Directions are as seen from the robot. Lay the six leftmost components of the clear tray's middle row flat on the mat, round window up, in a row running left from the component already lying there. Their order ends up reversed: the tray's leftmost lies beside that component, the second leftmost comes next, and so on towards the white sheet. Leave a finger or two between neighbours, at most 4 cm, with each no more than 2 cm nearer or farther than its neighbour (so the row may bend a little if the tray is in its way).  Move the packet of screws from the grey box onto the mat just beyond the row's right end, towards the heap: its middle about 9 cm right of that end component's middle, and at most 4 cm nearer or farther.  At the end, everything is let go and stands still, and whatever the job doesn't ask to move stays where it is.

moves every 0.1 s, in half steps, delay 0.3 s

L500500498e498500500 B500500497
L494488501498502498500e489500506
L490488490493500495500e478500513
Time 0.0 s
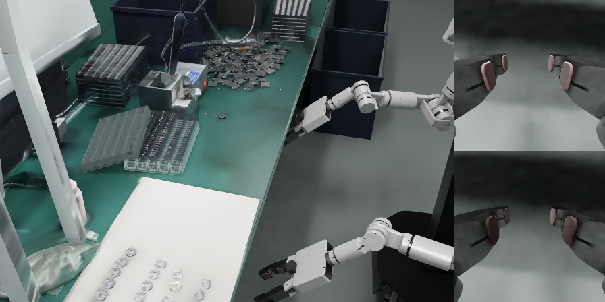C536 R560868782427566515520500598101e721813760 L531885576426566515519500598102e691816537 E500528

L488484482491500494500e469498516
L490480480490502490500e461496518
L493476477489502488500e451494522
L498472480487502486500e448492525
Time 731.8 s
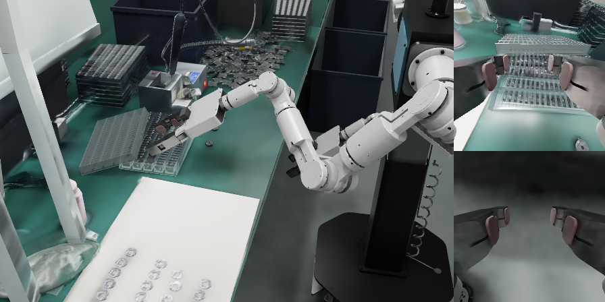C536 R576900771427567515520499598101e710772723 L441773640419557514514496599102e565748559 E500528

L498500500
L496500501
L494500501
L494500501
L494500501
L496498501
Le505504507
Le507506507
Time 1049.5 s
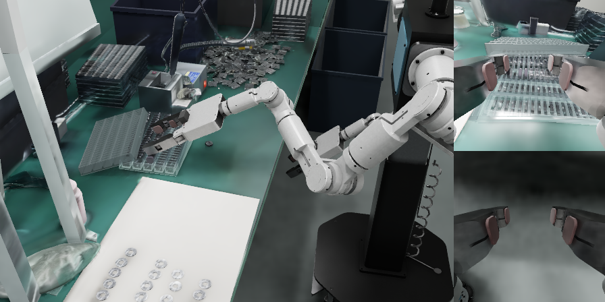C536 R576900771427567515520499598101e710772723 L438776644415550515515496599101e569752561 E500528

L500496498
L500494498
L500492498
L498490500
L498488500
L498486500
L502488502
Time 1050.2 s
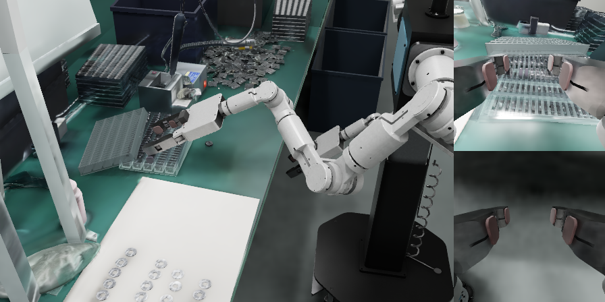C536 R576900771427567515520499598101e710772723 L438776644415551515515496599101e569752561 E500528

L505486503500500498500
L505490505499500496500
L504492507
L503494505500500498500
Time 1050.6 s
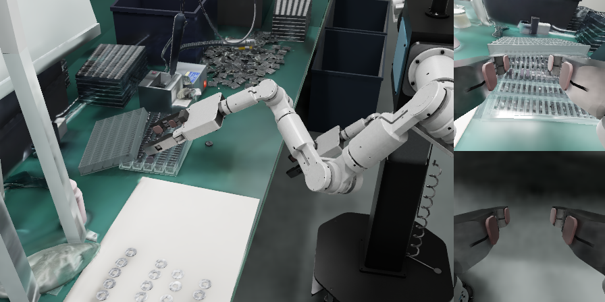C536 R576900771427567515520499598101e710772723 L439775643416552514514496599101e568751562 E500528

L503498504
L501496506500500498500
L503496505
L503496505500500498500
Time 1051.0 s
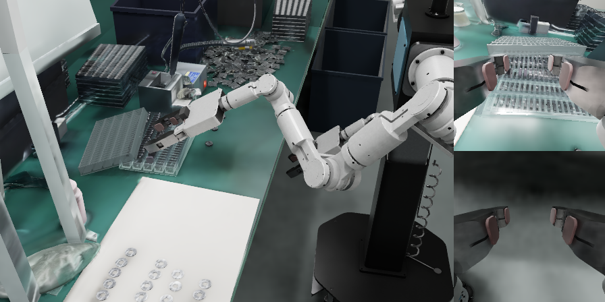C536 R576900771427567515520499598101e710772723 L439773644417554514514495599101e567749563 E500528

L503498504
L501496504
L501500504500502498500e489488498
L503500504e489486498
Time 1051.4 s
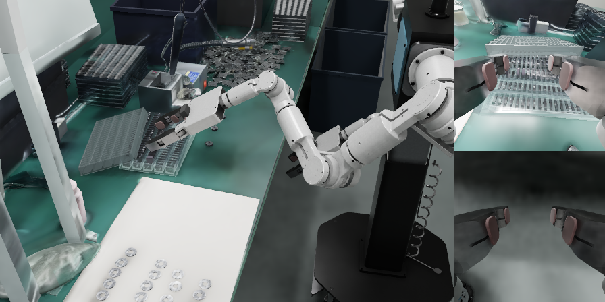C536 R576900771427567515520499598101e710772723 L440773646418555514514495599101e567748565 E500528

L501498504498500498500
L501500504
hold
hold
